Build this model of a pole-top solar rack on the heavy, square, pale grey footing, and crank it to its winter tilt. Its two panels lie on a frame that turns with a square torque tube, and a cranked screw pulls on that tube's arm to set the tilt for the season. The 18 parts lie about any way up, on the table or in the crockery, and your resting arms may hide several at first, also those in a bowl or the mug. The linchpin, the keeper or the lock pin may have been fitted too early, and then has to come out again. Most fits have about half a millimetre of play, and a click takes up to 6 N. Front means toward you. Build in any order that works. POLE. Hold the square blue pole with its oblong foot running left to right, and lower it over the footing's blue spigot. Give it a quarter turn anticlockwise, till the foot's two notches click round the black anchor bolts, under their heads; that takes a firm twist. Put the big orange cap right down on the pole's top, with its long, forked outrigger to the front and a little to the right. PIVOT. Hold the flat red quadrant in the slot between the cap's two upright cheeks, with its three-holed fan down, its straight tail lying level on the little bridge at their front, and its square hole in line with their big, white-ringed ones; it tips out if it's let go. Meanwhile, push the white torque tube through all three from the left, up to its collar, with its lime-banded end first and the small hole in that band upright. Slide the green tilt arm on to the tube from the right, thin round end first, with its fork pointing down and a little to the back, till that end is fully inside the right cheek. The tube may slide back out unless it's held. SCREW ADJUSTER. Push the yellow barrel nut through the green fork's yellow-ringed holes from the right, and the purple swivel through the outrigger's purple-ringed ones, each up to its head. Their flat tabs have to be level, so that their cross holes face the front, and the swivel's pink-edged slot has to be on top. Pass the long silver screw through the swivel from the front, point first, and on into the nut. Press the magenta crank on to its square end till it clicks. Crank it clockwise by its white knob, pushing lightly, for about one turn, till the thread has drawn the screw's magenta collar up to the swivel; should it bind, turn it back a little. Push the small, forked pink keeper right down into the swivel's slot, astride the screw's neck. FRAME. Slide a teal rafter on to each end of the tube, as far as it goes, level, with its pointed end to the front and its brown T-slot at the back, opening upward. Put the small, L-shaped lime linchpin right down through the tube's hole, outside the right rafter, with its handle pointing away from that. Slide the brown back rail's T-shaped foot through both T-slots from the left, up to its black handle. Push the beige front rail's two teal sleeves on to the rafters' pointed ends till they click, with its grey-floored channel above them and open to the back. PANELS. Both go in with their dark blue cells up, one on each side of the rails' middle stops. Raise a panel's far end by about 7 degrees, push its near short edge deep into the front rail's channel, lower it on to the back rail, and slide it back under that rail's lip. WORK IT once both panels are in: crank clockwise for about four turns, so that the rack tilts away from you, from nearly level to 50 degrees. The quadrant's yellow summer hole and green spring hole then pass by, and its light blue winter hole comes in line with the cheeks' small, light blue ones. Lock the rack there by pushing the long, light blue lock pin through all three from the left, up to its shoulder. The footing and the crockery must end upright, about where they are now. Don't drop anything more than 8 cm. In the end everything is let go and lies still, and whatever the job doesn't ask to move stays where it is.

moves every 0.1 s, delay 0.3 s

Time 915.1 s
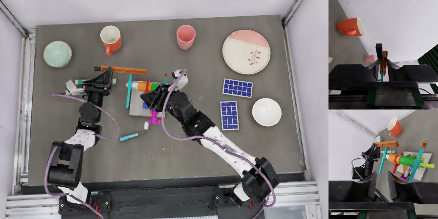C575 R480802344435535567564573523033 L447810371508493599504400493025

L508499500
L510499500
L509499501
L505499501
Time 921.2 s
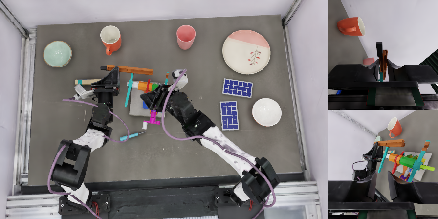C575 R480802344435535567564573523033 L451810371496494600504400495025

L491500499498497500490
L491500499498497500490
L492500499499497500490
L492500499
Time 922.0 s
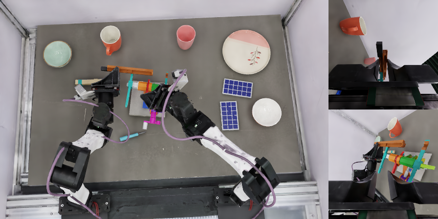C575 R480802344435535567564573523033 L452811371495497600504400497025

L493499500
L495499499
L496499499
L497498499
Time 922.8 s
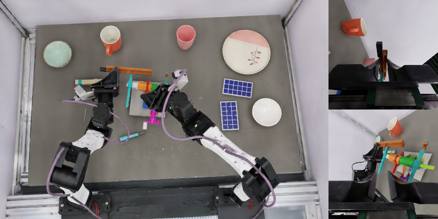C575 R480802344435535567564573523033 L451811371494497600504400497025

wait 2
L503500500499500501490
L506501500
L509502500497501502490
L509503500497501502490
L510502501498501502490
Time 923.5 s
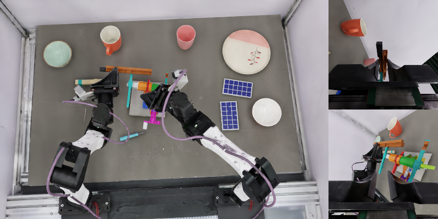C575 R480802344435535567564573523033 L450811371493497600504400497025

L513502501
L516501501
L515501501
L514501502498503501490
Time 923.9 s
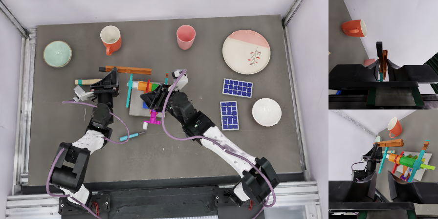C575 R480802344435535567564573523033 L450811371492497600504400497025

L513501502498503501490
L513501503498504502490
L513501503498504502490
L513501502498504502490
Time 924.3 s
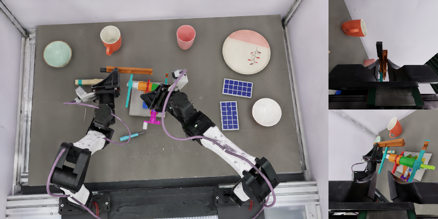C575 R480802344435535567564573523033 L451811370491497600504400497025

L512501502499504501490
L511501501499503501490
L510501501499503501490
L510501501499503501490
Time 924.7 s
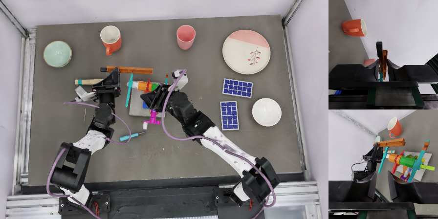C575 R480802344435535567564573523033 L451811371491498600504400498025

L509501500500503501490
L508500499
L508500499
L507501499
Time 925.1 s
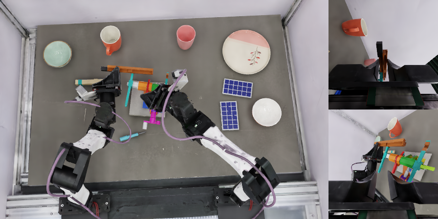C575 R480802344435535567564573523033 L452811371491499600504400499025

L507501499
L507501499
L507501499
L507501499
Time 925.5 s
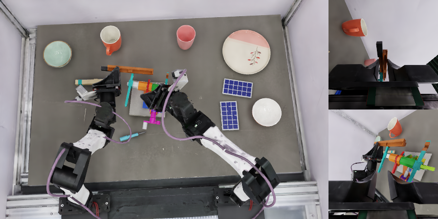C575 R480802344435535567564573523033 L452811371491498600505400499025

L507501499
L507501499
L507501499
L507501499
L505501500500504500490
L503501501500505500490
L501501502500505500490
L500501503500506500490
L499501503500507500490
L497501504500507500490
L494501504500505499490
L482503506
L479504506499497499490
L478504505499496499490
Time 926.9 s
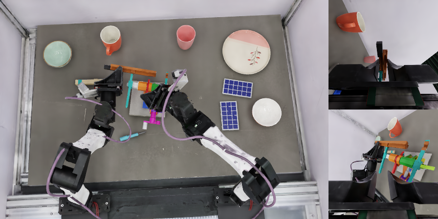C575 R480802344435535567564573523033 L456810372500498600506400498025

L478504505500495499490
L478504505500495499490
L477503505500494499490
L477503505500494499490
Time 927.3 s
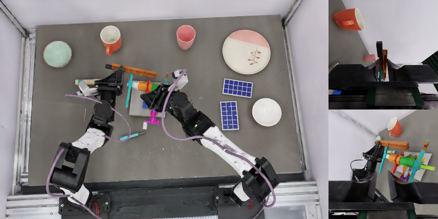C575 R480802344435535567564573523033 L456810372502498600506400498025

L481503504500495499490
L482503503500494499490
L484502502500494499490
L489501501500495498490
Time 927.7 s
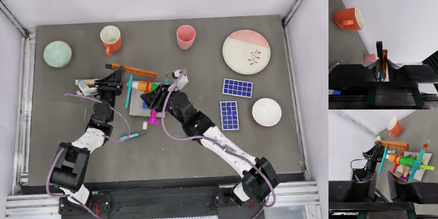C575 R480802344435535567564573523033 L455810372504499600506400498025

L491501500500496499490
L493501500500497499490
L493501500500497499490
L494500500
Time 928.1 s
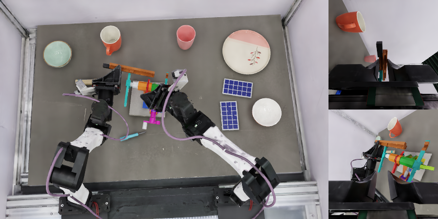C575 R480802344435535567564573523033 L453810373502499600506400499025

L496500499
L498499500
hold
hold
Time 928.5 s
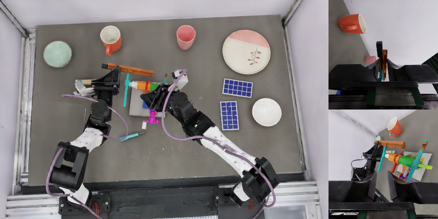C575 R480802344435535567564573523033 L452811373500499600505400499025

hold
L504499499502497499490
L508498498503495497490
L508498498503495498490
L511498497502498498490
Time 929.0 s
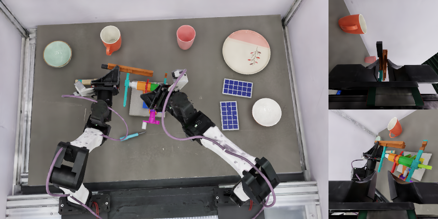C575 R480802344435535567564573523033 L452811372500499600505400499025

L514499497
L516500497
L518501497500503499490
L518502497500503500490
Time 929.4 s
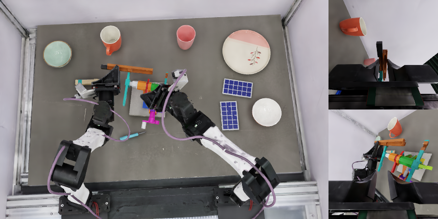C575 R480802344435535567564573523033 L452811372494497600504400497025

L519502497500504500490
L518502498500504500490
L517502498499505500490
L517502498499505500490
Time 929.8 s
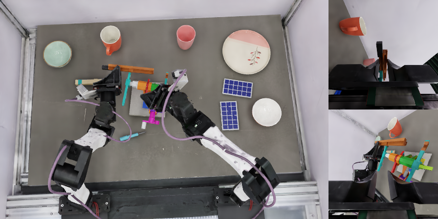C575 R480802344435535567564573523033 L453811372492496600503400497025

L517502498499505500490
L517502498499505501490
L517502498499505501490
L515502499499505501490
L511502500499504501490
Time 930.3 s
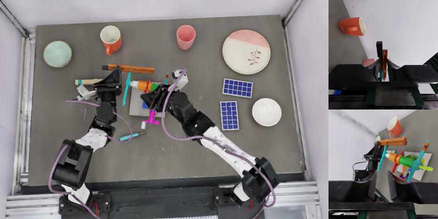C575 R480802344435535567564573523033 L453811372491496600503400496025

L507501501499503501490
L506501501499503501490
L506501501499503501490
L505501500
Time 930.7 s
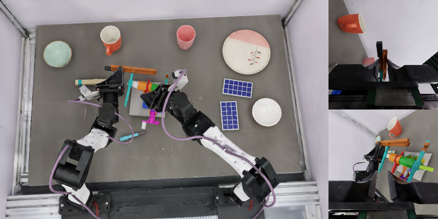C575 R480802344435535567564573523033 L455811372493496600502400496025

L505501500
L505501500
L504501500
L504501500
L504501500
L504501499
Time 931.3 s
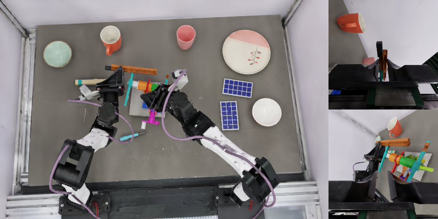C575 R480802344435535567564573523033 L455811372493497600503400497025

L503501499
L503501499
L503501499
L503501499
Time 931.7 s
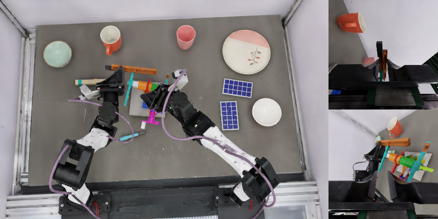C575 R480802344435535567564573523033 L456811372494497600503400497025

L503501499
L503501499
L502501499
L502501499
L502501499
L502501499
L500501498500498500490
L497501496500495500490
L496501495500494500490
L495501493500492500490
L494501492500491500490
L493501491500490500490
L492501490500489500490
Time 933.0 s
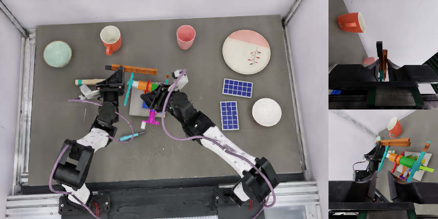C575 R480802344435535567564573523033 L456811372494497600503400497025

L491501488500489500490
L492502487500490500490
L493502486500491500490
L494502487500492500490
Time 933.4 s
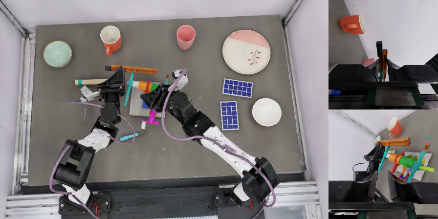C575 R480802344435535567564573523033 L455811371488497599503400497025

L494502489500494500490
L495502489500495500490
L495502490500495500490
L495503490500495500490
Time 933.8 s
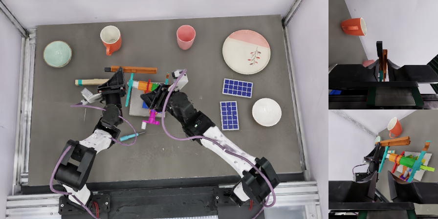C575 R480802344435535567564573523033 L455811371484496599503400497025

L496503491499496500490
L497503493
L497503494
L498503495
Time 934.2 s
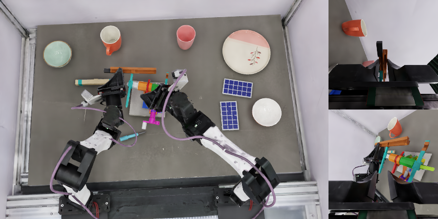C575 R480802344435535567564573523033 L455811370481496598503400496025

L498503495
L498503496
L499503497
L499503497
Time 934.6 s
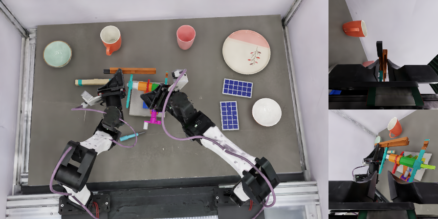C575 R480802344435535567564573523033 L454811369481496598503400496025

L499503497
L499503497
L499503497
L499503497
L499503497
L499503497
L499503497
L499503497
L499503499499501501490
L500503501499503501490
L500503502499504501490
L501502503499506501490
L501502504499507501490
L502502505499507501490
L500501505499506501490
L499500506499506500490
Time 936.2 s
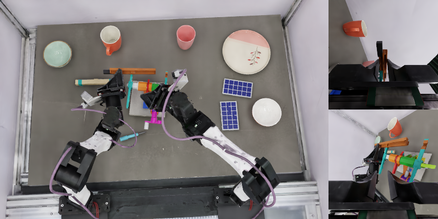C575 R480802344435535567564573523033 L454811369482496598503400496025

L499500506499505500490
L498500505499503500490
L497500505
L497500505
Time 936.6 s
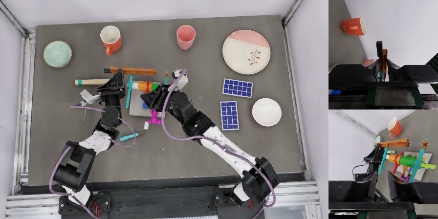C575 R480802344435535567564573523033 L455811369486496599503400496025

L496500505
L496500505
L496500505
L496500504
L495500504
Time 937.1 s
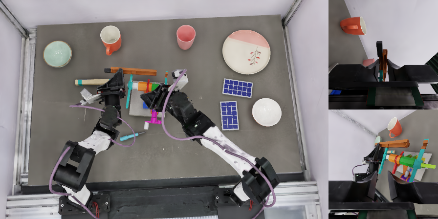C575 R480802344435535567564573523033 L455811370487496599503400496025

L493499503
L491498503500497499490
L491497502501496499490
L493497502501497499490
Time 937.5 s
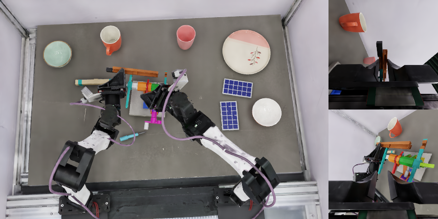C575 R480802344435535567564573523033 L457812370492497600504400498025

L494497502501497499490
L494497501501497499526
L495497501501497499526
L495497501501497499525
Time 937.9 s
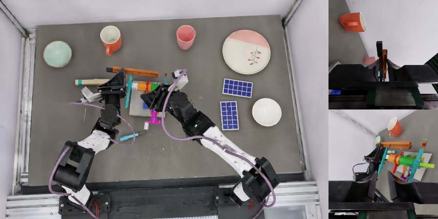C575 R480802344435535567564573523033 L457812370492498600503400498025

L495495501502497499500
L495495501502497499500
L496495501502498499500
L497495501
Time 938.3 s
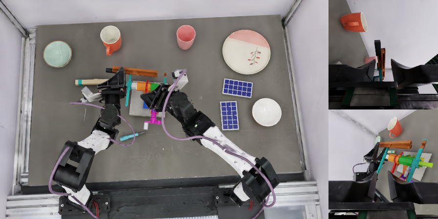C575 R480802344435535567564573523033 L457812370492499600504400499050

L498495501
L498495501
L499495501
L499496500
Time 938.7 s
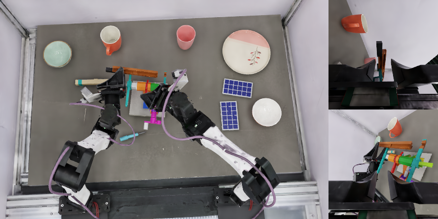C575 R480802344435535567564573523033 L456812370490499599504400499050

L500497500
hold
hold
hold
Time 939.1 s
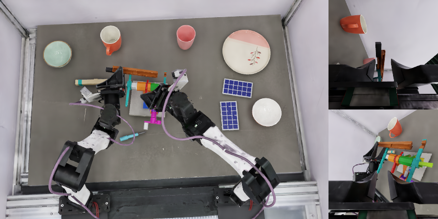C575 R480802344435535567564573523033 L455811370490497599503400497050

L499502500499504501500
L498503500498509501500
L495504500498511501500
L495505499497512501500
L497508497496513502500
L497511496495513502500
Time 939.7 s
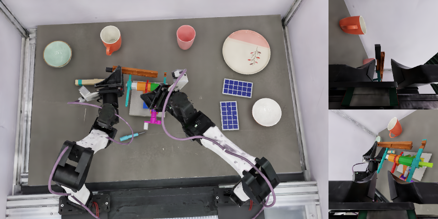C575 R480802344435535567564573523033 L453810371491496600503400497050

L495514495495513502500
L494516495495512502500
L499517493495510502500
L500518493494508501500
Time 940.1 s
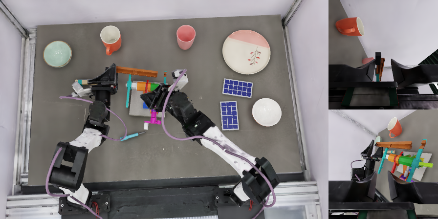C575 R480802344435535567564573523033 L449808373500495600502400495050

L502518493494506501500
L499519494494505501500
L497519494494504501500
L495520495494503501500
